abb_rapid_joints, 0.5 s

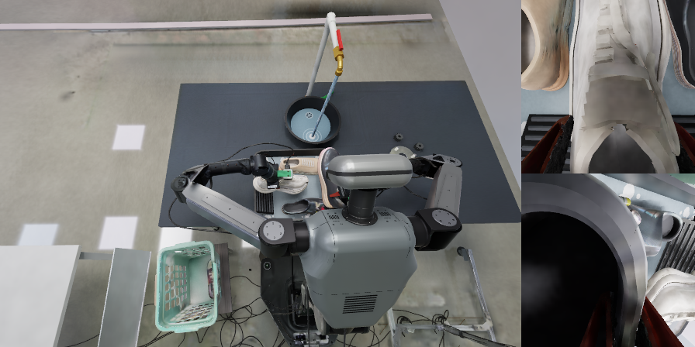R joints 14 136 -23 -41 -69 -79, 206 -60 154, 2 57 -82, -21 81 55, 10. L joints -25 121 -37 18 66 10, 287 187 146, 5 -38 -93, -100 6 -7, 60. Camera -67 288 1166, 36 -2 -93, -6 -100 0
T_ROB_R: MoveAbsJ [14.2,136.0,-23.3,-40.9,-69.4,-79.0], vmax, fine, tool0;
T_ROB_R: g_MoveTo 10.0;
T_ROB_L: MoveAbsJ [-25.2,120.6,-37.0,18.4,65.5,10.0], vmax, fine, tool0;
T_ROB_L: g_MoveTo 59.6;

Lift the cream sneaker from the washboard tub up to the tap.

T_ROB_R: g_MoveTo 0.0;
T_ROB_L: MoveAbsJ [-29.6,116.5,-37.0,15.6,62.6,14.4], vmax, fine, tool0;
T_ROB_L: g_MoveTo 20.9;
